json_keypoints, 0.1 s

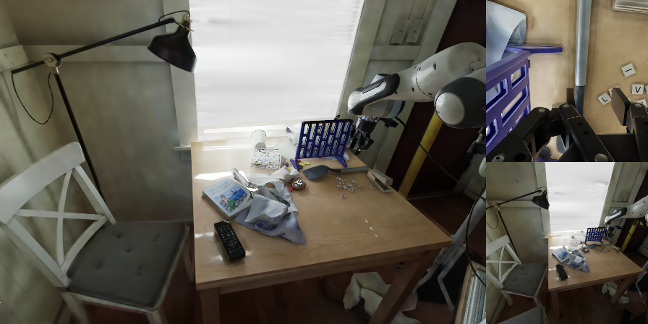R 589 -469 143, 11 -8 -99, -83 55 -14, 44. Camera 283 604 671, 58 -62 -53, -71 -70 3
{"arm": {"points": [575.4, -459.9, 261.4, 615.5, -486.6, 147.0, 562.8, -451.7, 138.2]}}

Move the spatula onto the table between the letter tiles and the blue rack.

{"arm": {"points": [575.4, -459.6, 261.2, 615.5, -486.3, 146.7, 562.8, -451.1, 137.9]}}
